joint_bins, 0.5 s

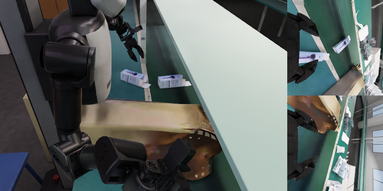R joints 4 -7 -46 -128 31 47 92, 381 -442 217, 75 31 -59, 38 -93 -1, 92. L joints 97 65 63 -93 59 4 -48, 254 559 131, 47 -43 -77, -50 -85 17, 92. Camera 181 -809 818, 6 81 -58, 100 -7 0

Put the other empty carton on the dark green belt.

128 128 128 128 128 128 128 255 145 120 133 141 94 104 85 255
